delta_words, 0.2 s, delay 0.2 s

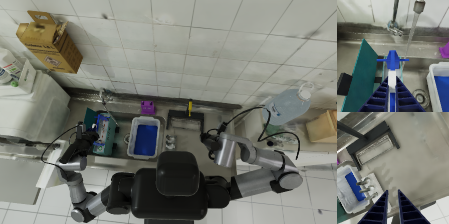R 214 904 188, 0 93 36, 82 20 -53, 18. L -446 989 293, 3 53 85, 100 -1 -4, 12. Camera 1326, 1 93 37, 100 -1 0

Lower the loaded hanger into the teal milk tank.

R right 0 tipaway 0 L right 2 down 14 tipaway 0 close 12
